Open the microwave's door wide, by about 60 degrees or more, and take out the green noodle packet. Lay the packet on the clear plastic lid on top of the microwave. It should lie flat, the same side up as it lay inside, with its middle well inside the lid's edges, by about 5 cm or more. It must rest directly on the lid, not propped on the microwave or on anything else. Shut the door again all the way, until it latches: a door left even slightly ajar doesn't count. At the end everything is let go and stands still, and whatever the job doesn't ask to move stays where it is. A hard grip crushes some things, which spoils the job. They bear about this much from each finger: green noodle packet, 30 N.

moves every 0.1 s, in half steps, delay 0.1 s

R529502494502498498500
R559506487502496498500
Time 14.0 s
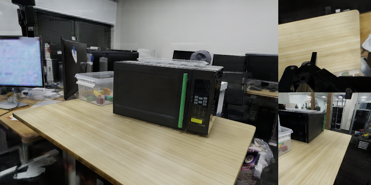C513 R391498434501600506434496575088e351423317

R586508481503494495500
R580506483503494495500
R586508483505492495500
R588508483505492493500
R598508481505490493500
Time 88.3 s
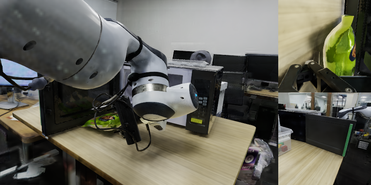C513 R474570415431547555464412530080e441492302

R500504498
R498504500
R498504502
R498504502
R493504505502500502500
R488504511505502503500
R482502514505502505500
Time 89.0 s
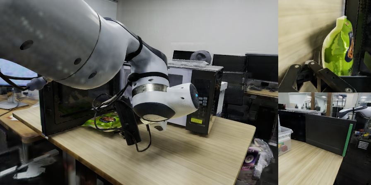C513 R475570414431547556464412530080e440491301

R477500519508502509500
R474498521508500511500
R472496524511500512500
R472490524513500514488
R474486525513500516488
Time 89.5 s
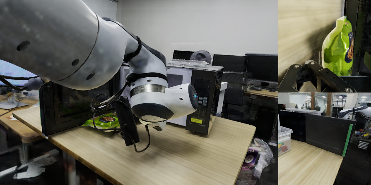C513 R474570415432546556464411530078e440491300

R474480525514500518491
R473468528516498517500
R473470528515498515500
R473470528515496513500
R473470528515496513500
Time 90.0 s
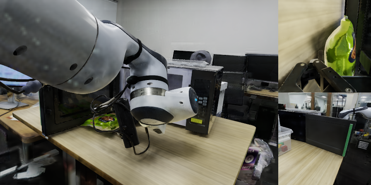C513 R474570414432545558466411530068e440492299

R473470528513496514500
R473470528513496514500
R473470528513496514500
R473470528513496514500
R473470528513496514500
R476466525513496514512
R480462522513496514512
R483462519513496514509
R492464512512498512500
R494464511512498512500
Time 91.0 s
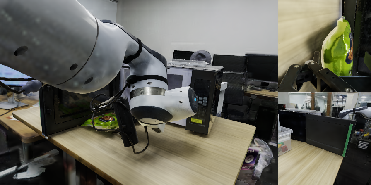C513 R473569415431544558467410529080e440492299

R492464514512498512500
R493464516512498512500
R493464516512498512500
R493464516512498512500
R493464516512498512500
R493468518512498510500
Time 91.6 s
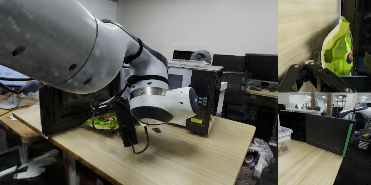C513 R473568414431543558468410528080e440492299

R495476517510498508500
R495486515507498505500
R494490513505498503500
R494494513
R494494513
